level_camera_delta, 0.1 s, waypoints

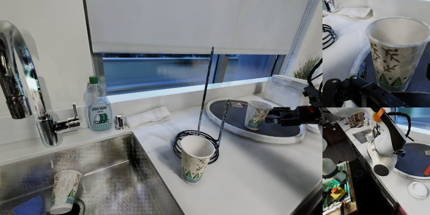R 456 269 551, -85 31 42, 45 3 89, 85. Camera 352, 2 41 91, 100 -5 0

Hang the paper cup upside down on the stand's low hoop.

R490512514503498498500
